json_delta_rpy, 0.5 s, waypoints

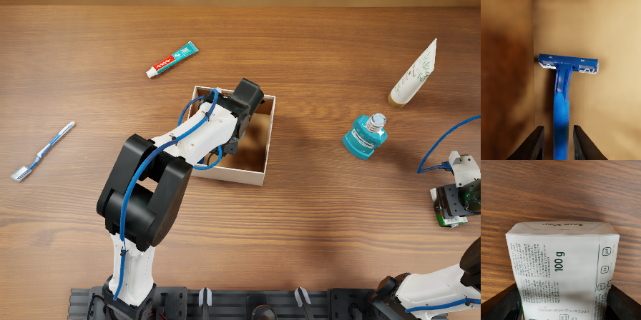R 215 -432 23, 1 0 -100, 13 -99 0, 51. L 361 121 32, 20 34 -92, -9 -93 -36, 21. Camera 31 37 927, 30 0 -95, 1 -100 0

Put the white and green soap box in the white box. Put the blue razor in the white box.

{"right": {"position": {"x": 10.1, "y": -1.5, "z": 72.7}, "rotation": {"roll": -3.6, "pitch": -3.7, "yaw": 1.9}, "grip": 0.42}, "left": {"position": {"x": 10.7, "y": -4.5, "z": 63.6}, "rotation": {"roll": -0.2, "pitch": 0.3, "yaw": -0.1}, "grip": 0.23}}
